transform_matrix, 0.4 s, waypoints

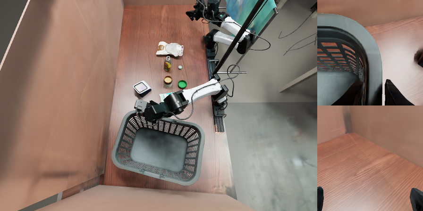R 178 -424 235, 70 -67 -26, -69 -72 -1, 88. L 503 401 291, 68 -17 -71, -23 -97 2, 19. Camera 411 651 1072, 1 -35 -94, -100 0 -1
right matrix: 0.181 -0.692 0.699 0.178 -0.182 -0.722 -0.668 -0.424 0.966 -0.006 -0.257 0.235; gripper: 0.088
left matrix: 0.695 -0.233 0.680 0.503 -0.155 -0.972 -0.175 0.401 0.702 0.015 -0.712 0.291; gripper: 0.019

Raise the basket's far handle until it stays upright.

right matrix: 0.183 -0.691 0.699 0.178 -0.183 -0.722 -0.667 -0.424 0.966 -0.006 -0.259 0.235
left matrix: 0.696 -0.235 0.679 0.503 -0.155 -0.972 -0.177 0.401 0.701 0.018 -0.712 0.291; gripper: 0.008
